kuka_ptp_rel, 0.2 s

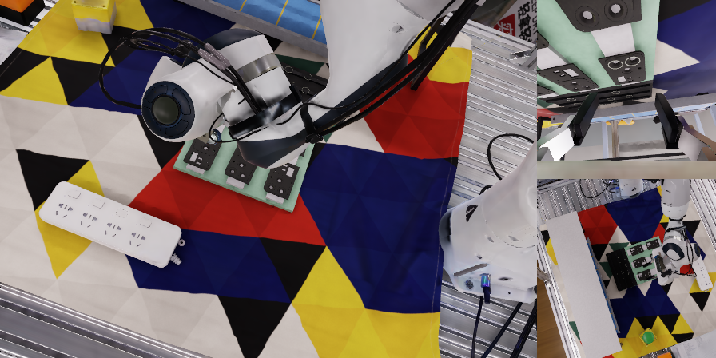R joints 17 28 -13 -125 -53 130 14, 516 -91 64, -5 -69 -72, 98 -17 10, 65. Camera 399 423 743, -1 -49 -87, -94 -30 18

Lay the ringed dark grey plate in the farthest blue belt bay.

PTP_REL {A1 0.82, A2 0.26, A3 -0.48, A4 -0.32, A5 -2.51, A6 -0.25, A7 -0.91}
GRIP(65.5)
